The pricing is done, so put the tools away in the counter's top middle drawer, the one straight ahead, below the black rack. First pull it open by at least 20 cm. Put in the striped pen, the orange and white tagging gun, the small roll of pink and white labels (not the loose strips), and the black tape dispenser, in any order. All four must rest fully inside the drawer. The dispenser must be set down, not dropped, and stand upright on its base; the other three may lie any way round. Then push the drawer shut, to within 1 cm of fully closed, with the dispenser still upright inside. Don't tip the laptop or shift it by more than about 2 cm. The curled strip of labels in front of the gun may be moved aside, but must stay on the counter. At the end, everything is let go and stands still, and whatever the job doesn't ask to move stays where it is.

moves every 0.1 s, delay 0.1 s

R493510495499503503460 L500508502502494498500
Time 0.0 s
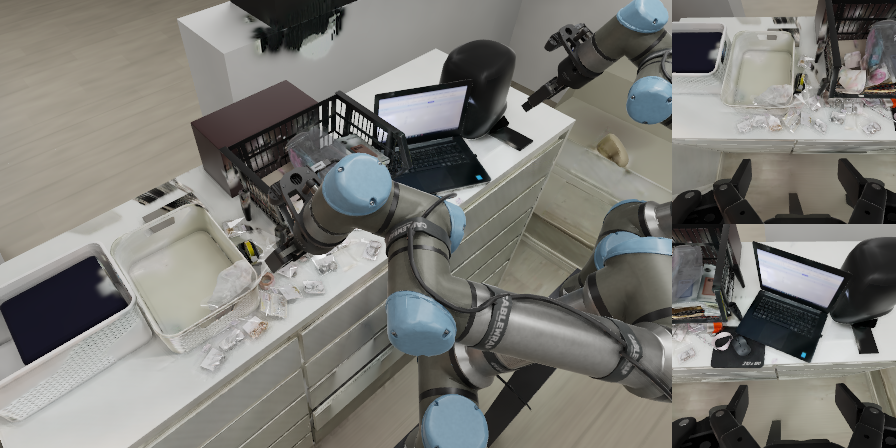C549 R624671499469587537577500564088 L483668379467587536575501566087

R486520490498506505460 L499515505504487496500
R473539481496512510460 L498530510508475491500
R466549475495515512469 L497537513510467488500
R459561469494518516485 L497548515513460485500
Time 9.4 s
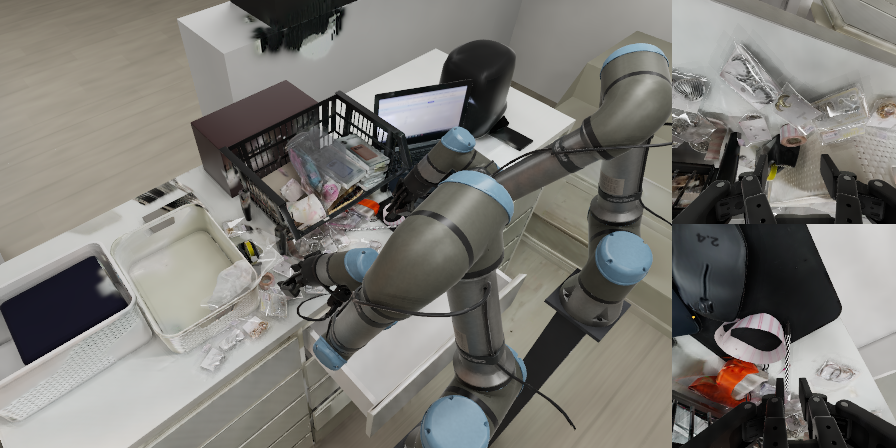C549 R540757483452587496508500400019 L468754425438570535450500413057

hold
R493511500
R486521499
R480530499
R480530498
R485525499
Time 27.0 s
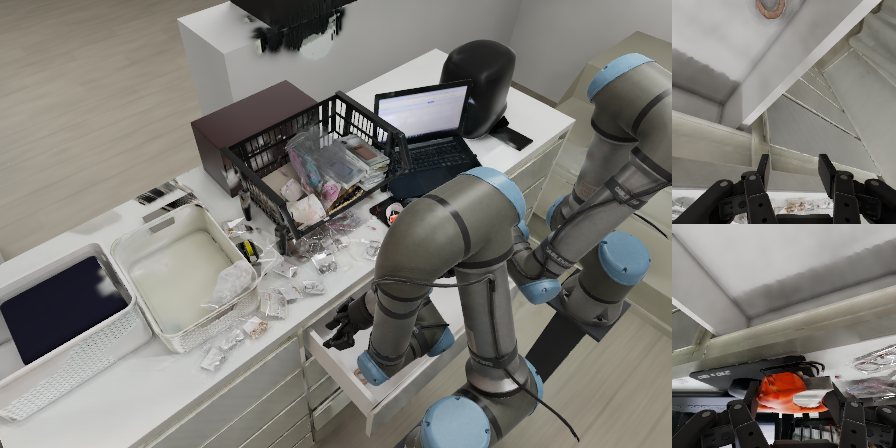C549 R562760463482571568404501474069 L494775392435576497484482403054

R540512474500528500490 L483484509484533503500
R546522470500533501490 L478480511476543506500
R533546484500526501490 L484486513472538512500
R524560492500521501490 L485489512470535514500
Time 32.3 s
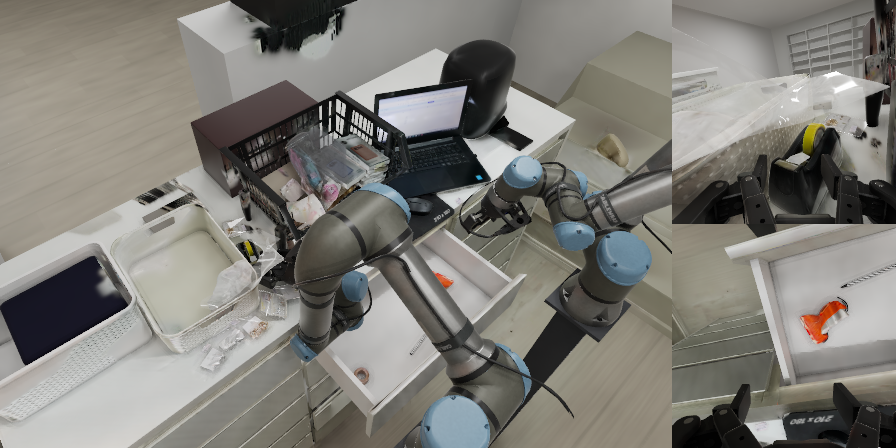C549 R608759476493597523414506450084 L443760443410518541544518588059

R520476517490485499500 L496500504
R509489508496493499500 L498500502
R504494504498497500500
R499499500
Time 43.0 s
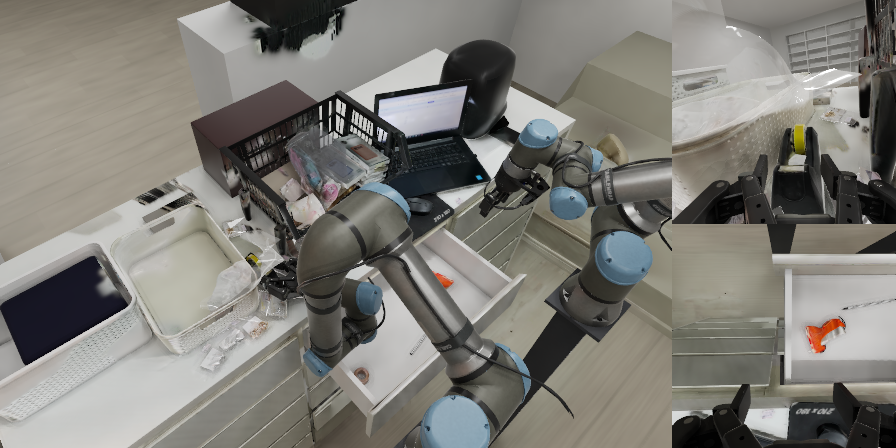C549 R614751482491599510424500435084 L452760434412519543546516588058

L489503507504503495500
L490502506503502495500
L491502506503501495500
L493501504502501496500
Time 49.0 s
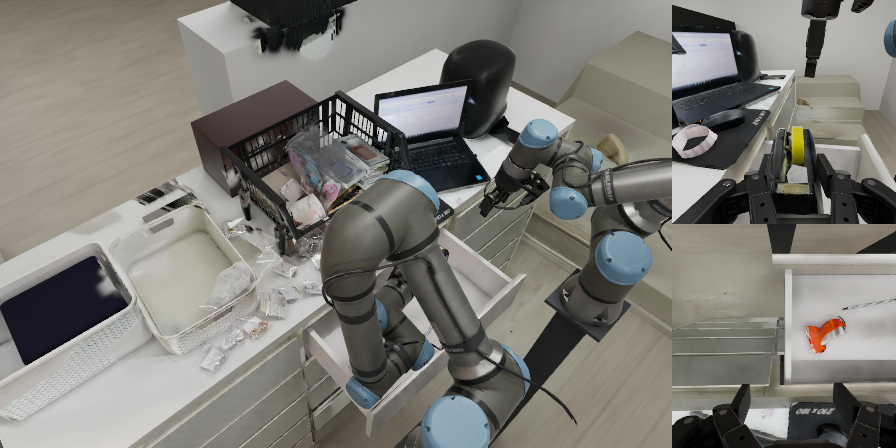C549 R614751482491599510424500435084 L571760445562528573575505434050

L564523508500523499490
L557531507500523500490
L544544505500520499490
L535550503500519500490
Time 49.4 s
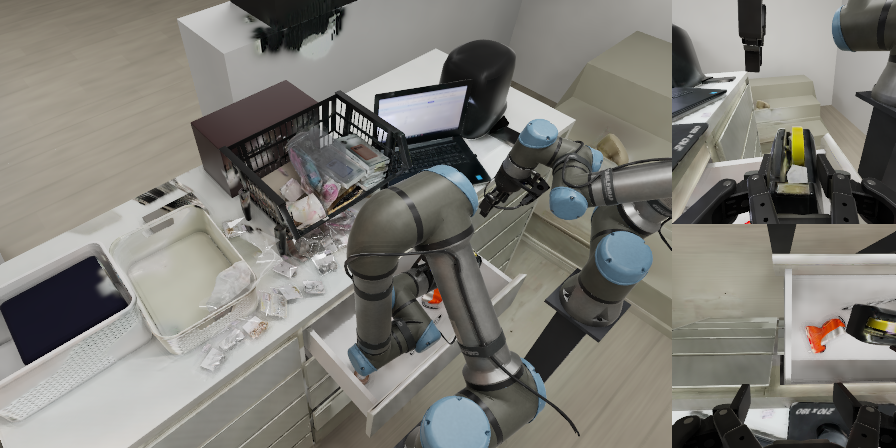C549 R614751482491599510424500435084 L593769447581528552553505415050

L525557502500515499490
L522557501500514500490
L516556501500511500490
L513553501500509500490
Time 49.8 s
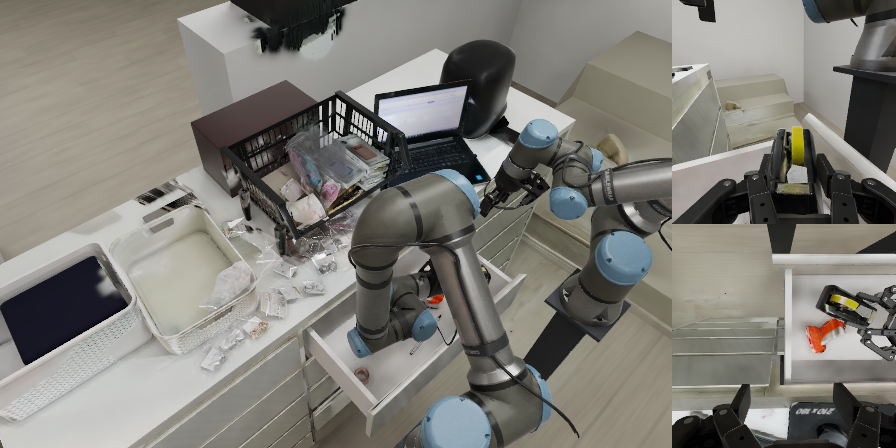C549 R614751482491599510424500435084 L603788448589527535535505407050

L509551502499506500490
L508550502499504500490
L505544501
L504539501500502499490
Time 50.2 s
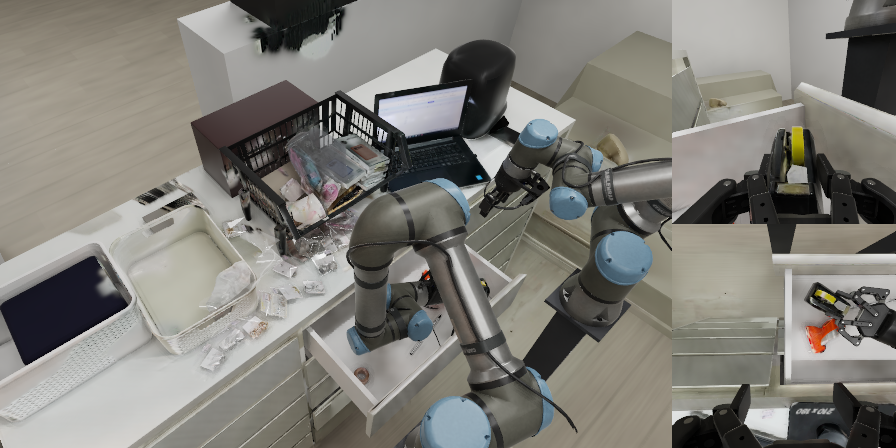C549 R614751482491599510424500435084 L606806449592528528528505404050

L503528500
L503520501
L501510499
L500505500
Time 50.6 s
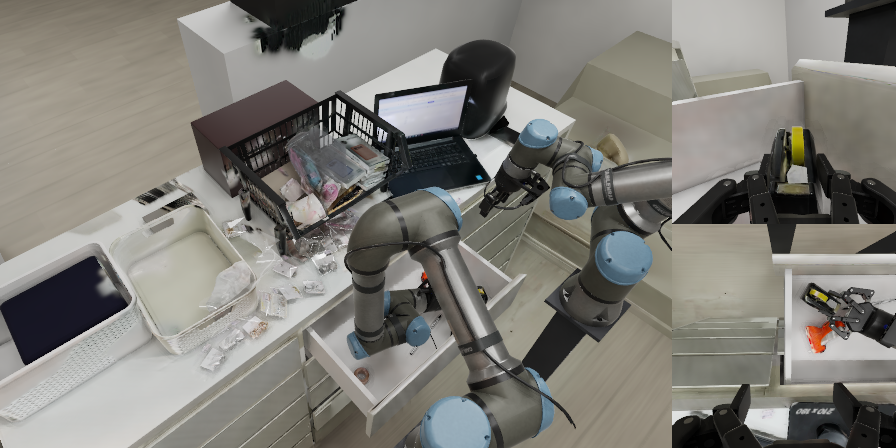C549 R614751482491599510424500435084 L607816450592527527527505404050

hold
hold
hold
L500505500
L500510500
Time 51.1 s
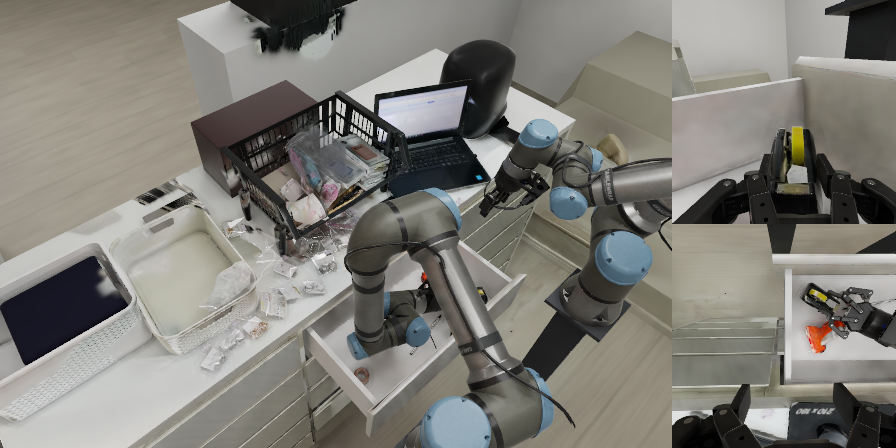C549 R614751482491599510424500435084 L607817449592527527527505404050

L500512500
L500512500
L500509500
L500508500
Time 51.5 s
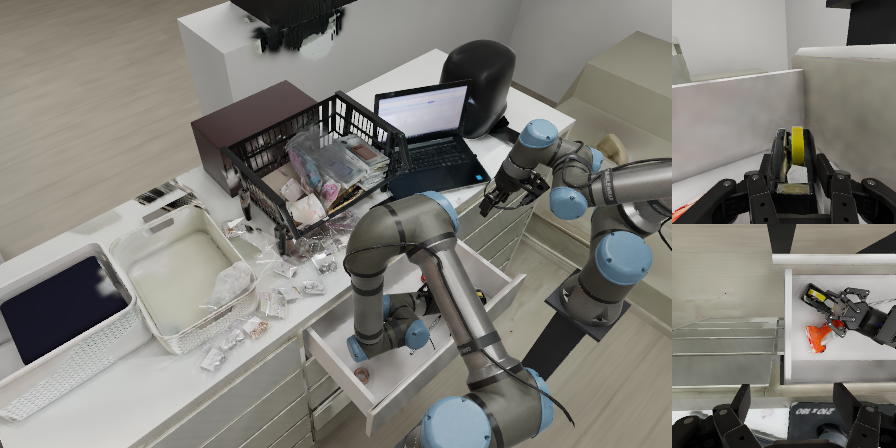C549 R614751482491599510424500435084 L607821449592527527527505404050

L500504500
L500502500
L500500500500501500520
L500501500500501500520
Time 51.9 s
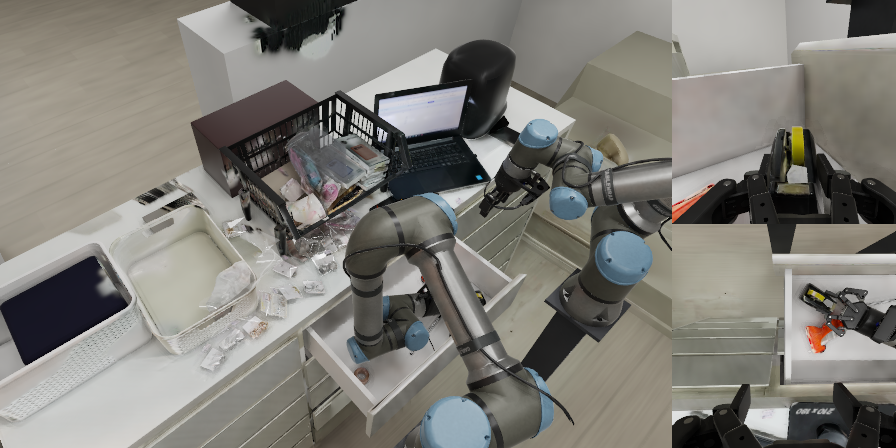C549 R614751482491599510424500435084 L607822449592527527527505404050

L500500500500500501520
L500500500500500501513
hold
hold
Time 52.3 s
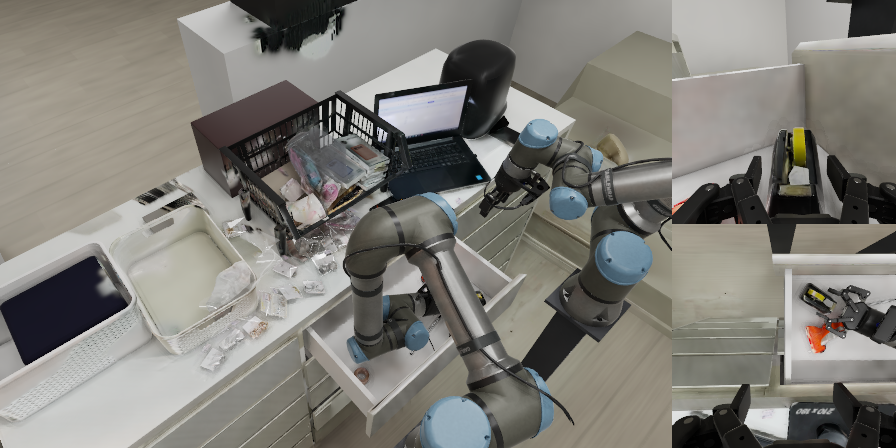C549 R614751482491599510424500435084 L607822449592527527526505404069

hold
hold
hold
hold
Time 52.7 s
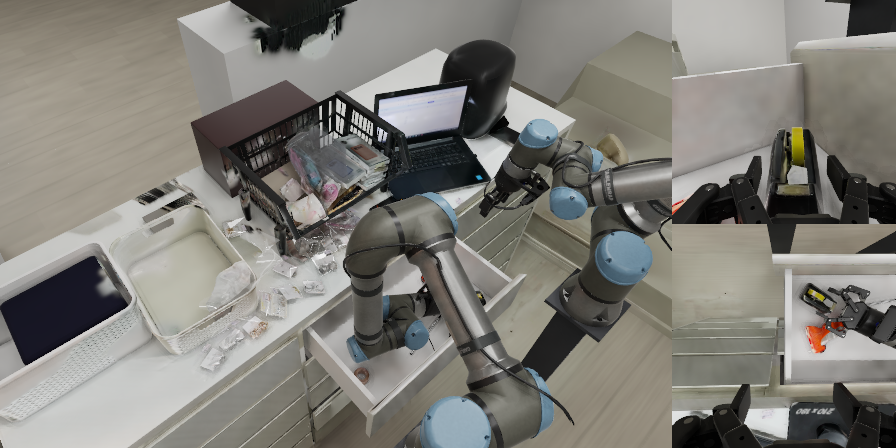C549 R614751482491599510424500435084 L607822449592527526526505404069

hold
L499487500
L499474500
L497457499499499502500
L494450498499497503500
L489437496496494509500
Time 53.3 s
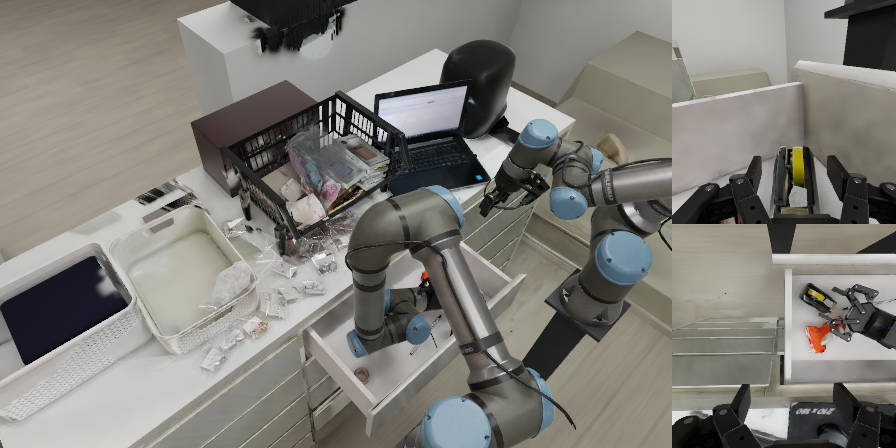C549 R614751482491599510424500435084 L607812449592529527526505404069

L485430494494491513500
L484437489490485515500
L485450485488480514500
L487468477484471513460
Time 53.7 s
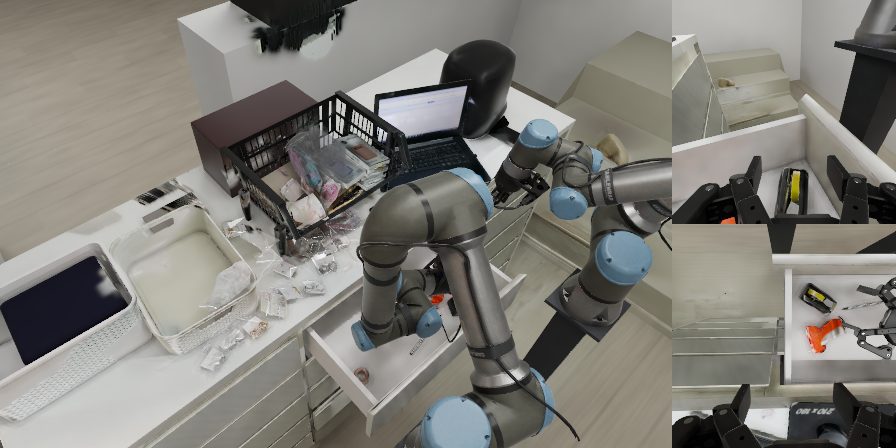C549 R614751482491599510424500435084 L602789446582545535539502408069

L487476471481464513460
L489485464479458512460
L488487463478457512460
L489489462478456512464
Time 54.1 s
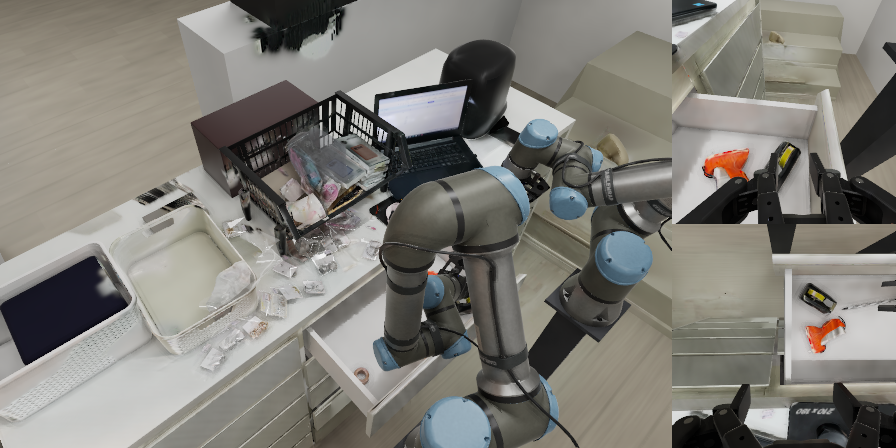C549 R614751482491599510424500435084 L598781436552567552576492435031

L488488462478456512473
L490492460479456510489
L491494458479456509500
L494503458481457504500
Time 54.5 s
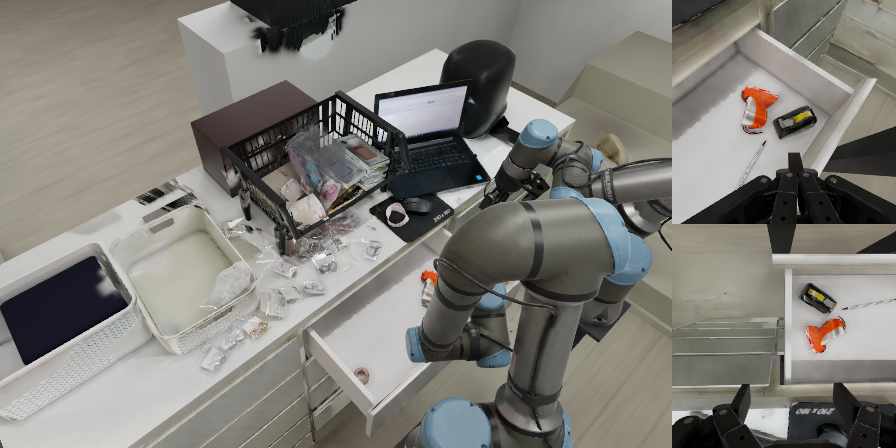C549 R614751482491599510424500435084 L593777421512587549599493488000

L496508458483457501500
L498518457486458497500
L500521457487458496500
L500523461489462495500
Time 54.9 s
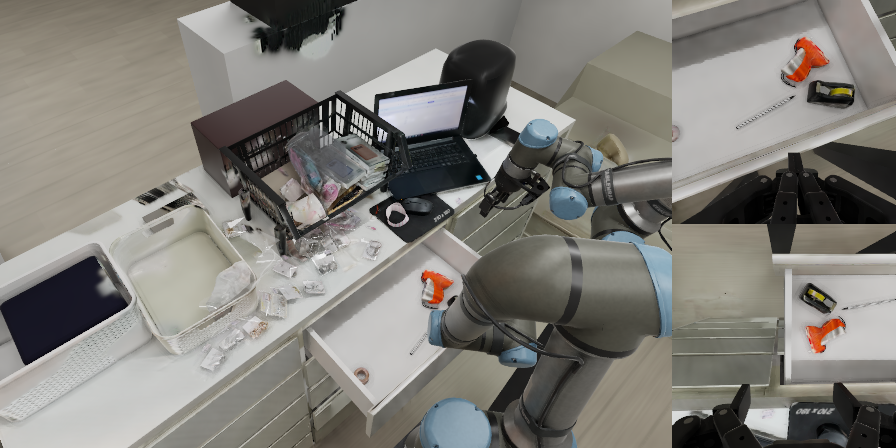C549 R614751482491599510424500435084 L592781406489595529591497542000

L500523465490465495500
L496530479493475496500
L493538489495482497500
L490537501498492499500
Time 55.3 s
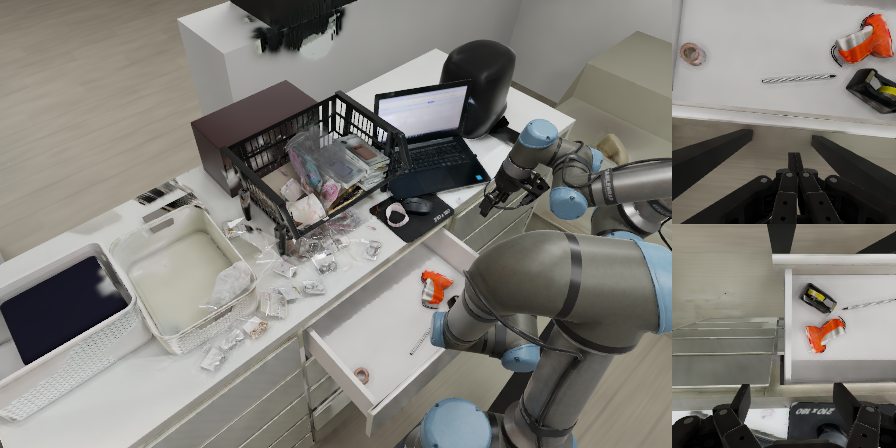C549 R614751482491599510424500435084 L591790395487598513567499574000

L491531505499496500500
L494518504
L497508502
hold
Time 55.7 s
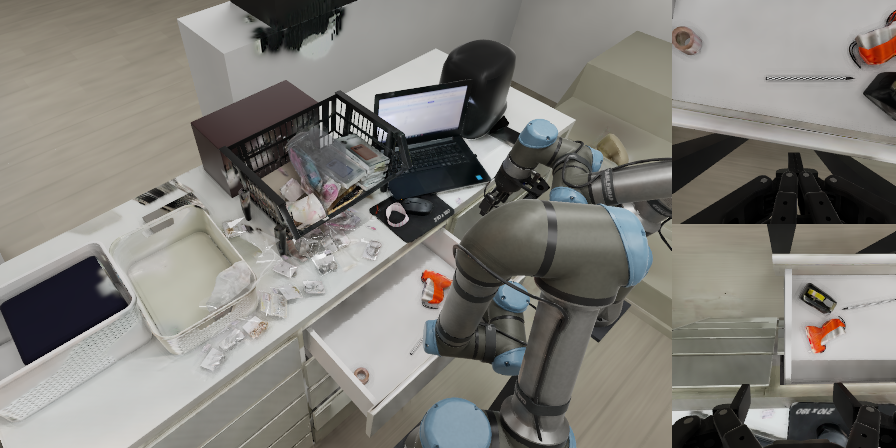C549 R614751482491599510424500435084 L589800397486598511563500578000

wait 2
L497501502
L495501505
L494501507
L494500507
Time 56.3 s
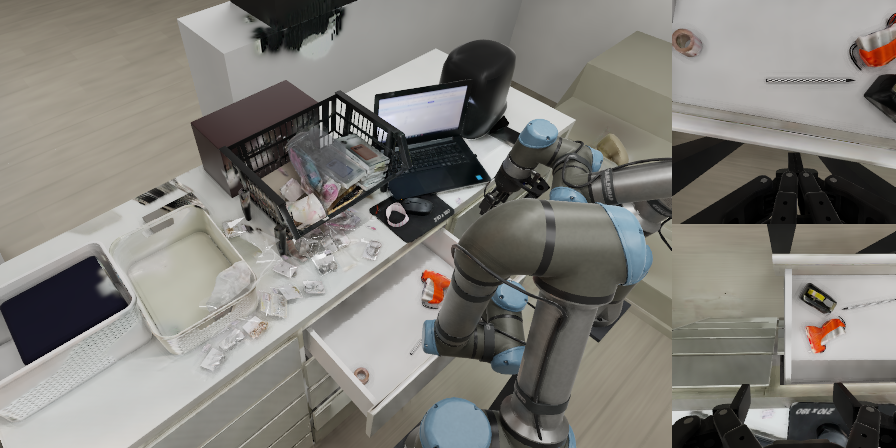C549 R614751482491599510424500435084 L588800398486598511563500578000

L492501508
L491500511501500501500
L488500515502500502500
L486500517502500503500
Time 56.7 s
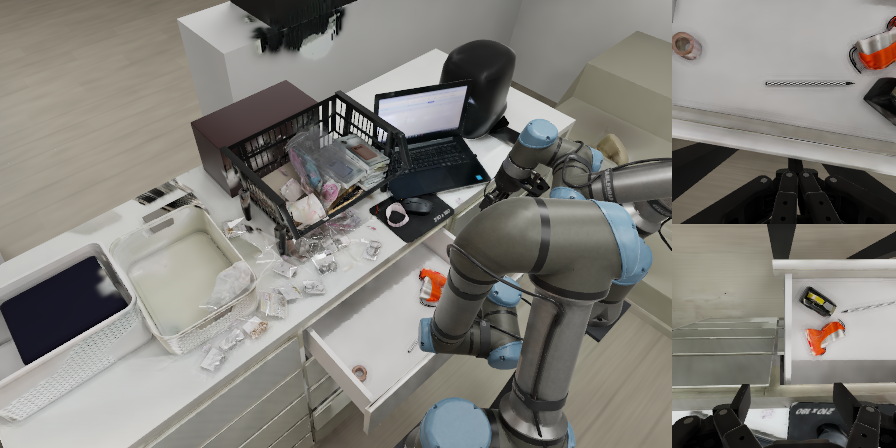C549 R614751482491599510424500435084 L585800401486598512563500577000

L482500521502500503500
L480500523502500503500
L477500526503500504500
L475500528504500504500
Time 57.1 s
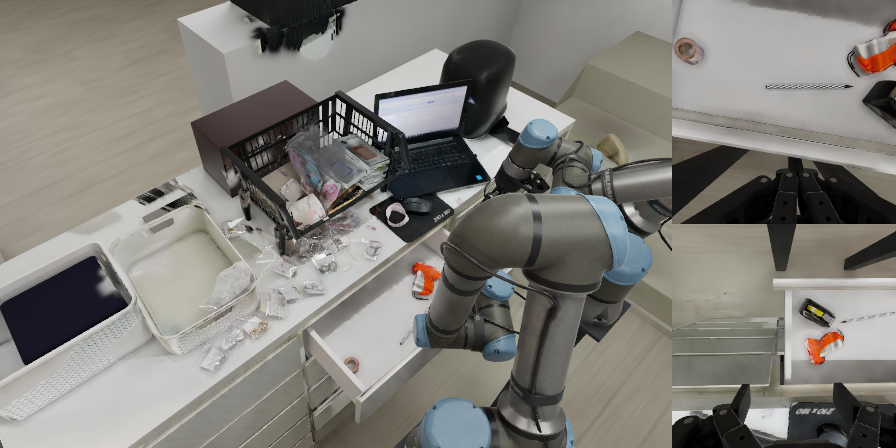C549 R614751482491599510424500435084 L579800408482597514563500577000

L473500531504500505500
L472500532504500504500
L471500534504500505500
L471500534504500505500
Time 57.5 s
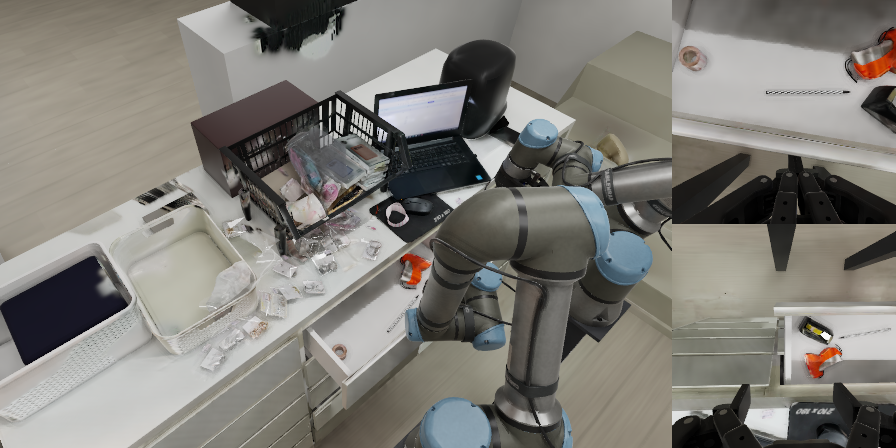C549 R614751482491599510424500435084 L569800419477595519563500577000

L471500534504500505500
L471500533504500505500
L471500533504500505500
L471500533504500505500
